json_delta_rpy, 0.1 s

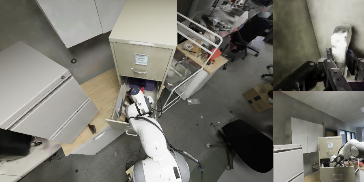R 506 -292 177, -33 -21 -92, 79 46 -39, 25. Camera 284 -8 1178, 42 -28 -86, -55 -83 0

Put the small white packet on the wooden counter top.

{"arm": {"grip": 0.00}}
